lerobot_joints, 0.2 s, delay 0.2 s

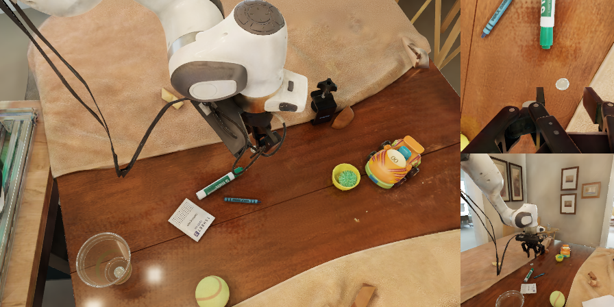R joints 12 28 -5 -115 3 145 -26, 611 83 77, 4 0 -100, -53 85 -2, 46. Camera 534 -313 785, 3 46 -89, 100 -6 0
{"j1.pos": 12.3, "j2.pos": 27.8, "j3.pos": -4.6, "j4.pos": -114.6, "j5.pos": 3.4, "j6.pos": 144.6, "j7.pos": -25.8, "grip.pos": 52}

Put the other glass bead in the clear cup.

{"j1.pos": 13.1, "j2.pos": 32.7, "j3.pos": -4.6, "j4.pos": -109.1, "j5.pos": 3.6, "j6.pos": 141.7, "j7.pos": -23.4, "grip.pos": 53}
